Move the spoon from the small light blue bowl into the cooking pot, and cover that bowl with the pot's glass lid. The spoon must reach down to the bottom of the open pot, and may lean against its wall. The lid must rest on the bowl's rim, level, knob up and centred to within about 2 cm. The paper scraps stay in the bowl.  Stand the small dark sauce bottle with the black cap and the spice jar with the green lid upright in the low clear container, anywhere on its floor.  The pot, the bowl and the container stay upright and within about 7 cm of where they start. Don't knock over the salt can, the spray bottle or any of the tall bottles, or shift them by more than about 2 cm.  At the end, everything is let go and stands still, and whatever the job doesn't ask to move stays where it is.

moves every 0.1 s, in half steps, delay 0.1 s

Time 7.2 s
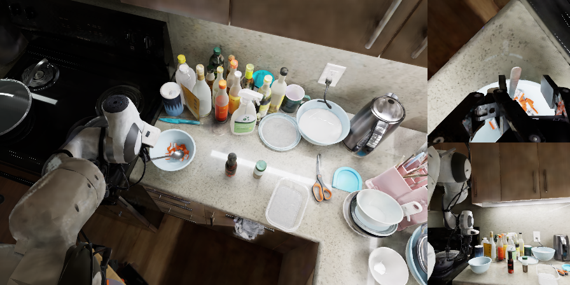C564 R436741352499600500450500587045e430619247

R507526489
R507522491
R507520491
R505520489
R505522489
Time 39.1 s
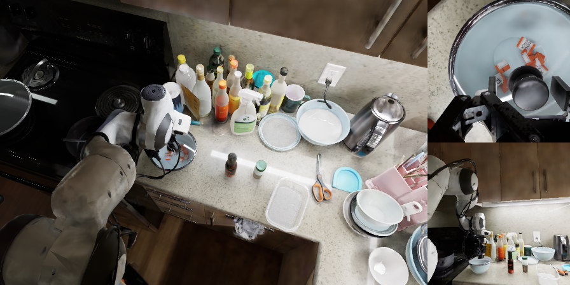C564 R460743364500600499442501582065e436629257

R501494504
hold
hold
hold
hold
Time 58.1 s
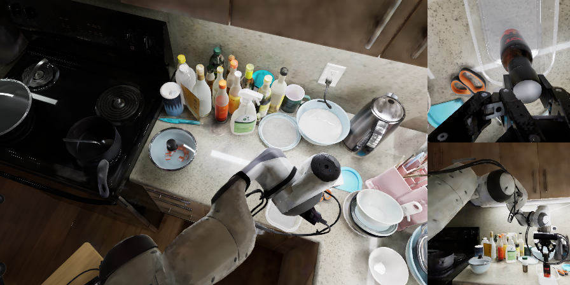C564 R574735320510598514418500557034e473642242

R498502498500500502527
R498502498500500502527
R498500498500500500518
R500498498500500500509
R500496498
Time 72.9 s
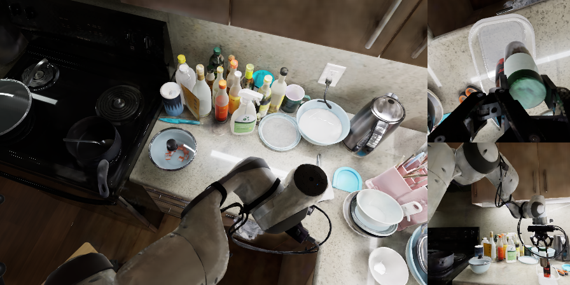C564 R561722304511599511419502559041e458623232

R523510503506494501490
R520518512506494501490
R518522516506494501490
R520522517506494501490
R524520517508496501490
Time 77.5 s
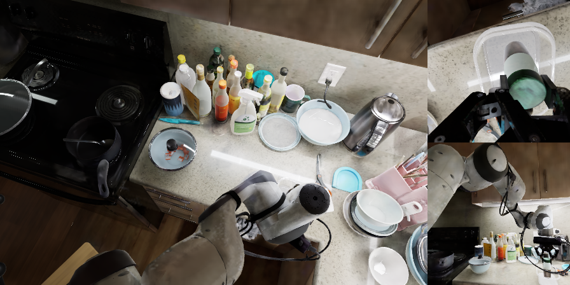C564 R564740302508599514418499557041e465629234

R513532510
R513528510
R513528510
R513530510
R511530511
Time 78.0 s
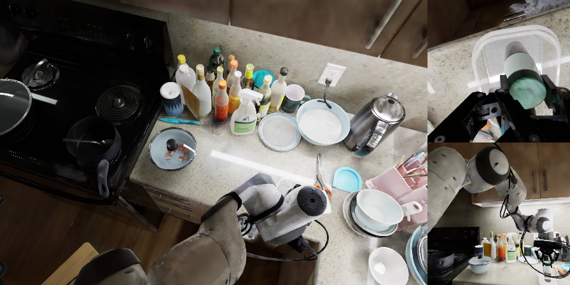C564 R564744302509599514418499557041e467631235

R511528511
R511522511
R513518510
R513514510
R513512510
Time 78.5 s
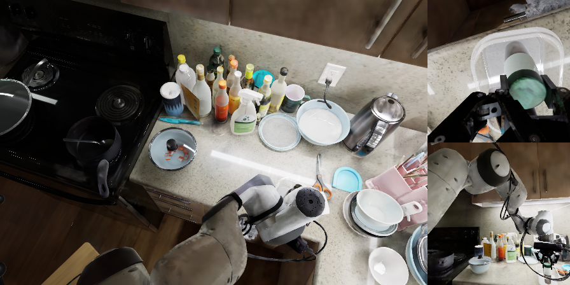C564 R564746302508599514418499557041e467632235

R513512510
R513512510
R511510511
R509508509
R507502509
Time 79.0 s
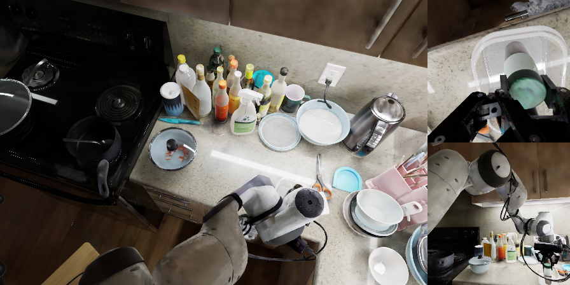C564 R565747302510599514418500557041e468633235

R505502505
R503502504
hold
hold
hold
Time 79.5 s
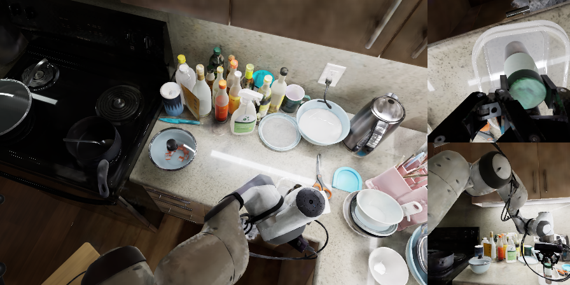C564 R566747303510598515418500557041e469633236

hold
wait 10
R498502498498502500540
R498502498498502500540
R498500498498502500540
R499498496498502500539
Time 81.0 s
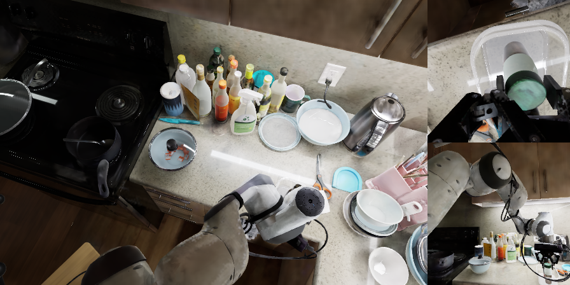C564 R566748304510598515417500556054e468633236

R501474492500502500530
R501452490500502500519
R494420487500502500510
R488394483
R483378478
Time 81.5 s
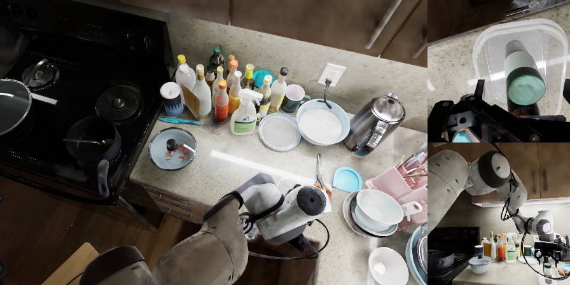C564 R566744303510598514417500556088e467632235

R481372476
R480384474
R480398474
R483434480
R486464484
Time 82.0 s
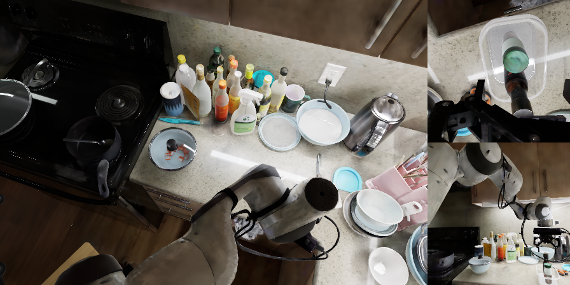C564 R565724301510598514417500556088e461625231

R490486487
R490496489
R492496489
R492496489
R493494491
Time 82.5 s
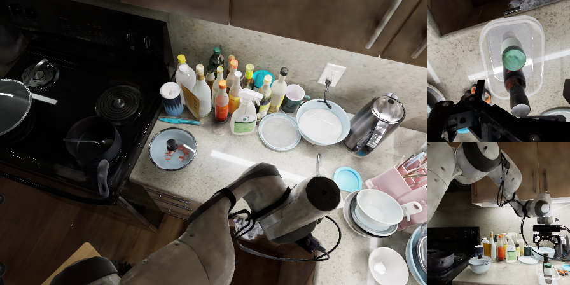C564 R564721300510598514417500556088e459623231

R493494493
R494492497
R494494499
R494496501
hold
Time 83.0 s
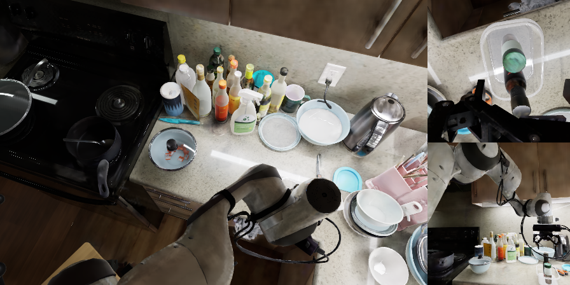C564 R563720299510599514418500557088e459623230

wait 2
R504502499
R504502499
R504502501
R504502501
R504502501
R504502501
R504502501
R504502501
R504502501
R504502501
R504502501
R504502501
R504502501
R504502501
R504500501
R504500501
R504498503
R504498503
hold
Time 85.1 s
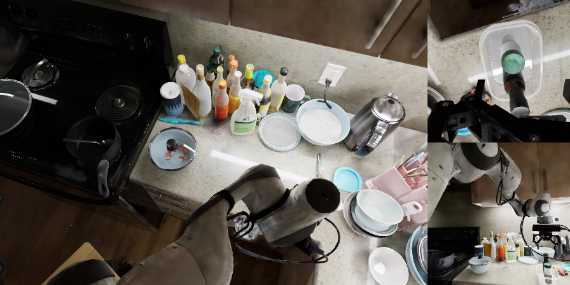C564 R563720299509599514418500557088e459622230

hold
hold
hold
hold
hold
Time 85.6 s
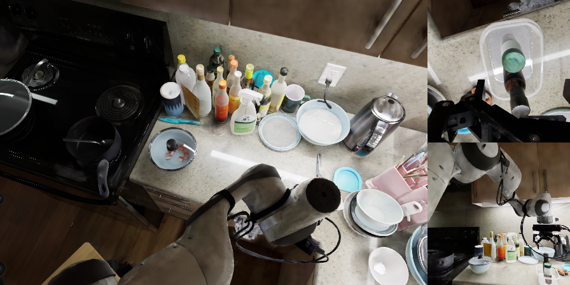C564 R563720299510599514418500557088e459623230

done
